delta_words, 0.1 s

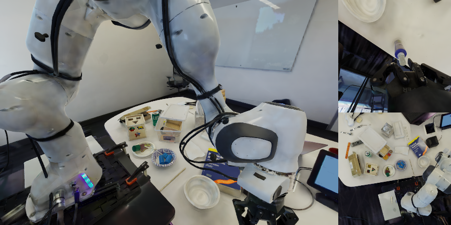R 220 448 177, -4 97 -24, 98 -1 -19, 42. Camera 631, -1 44 90, 100 2 0

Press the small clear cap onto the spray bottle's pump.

R up 38 close 1
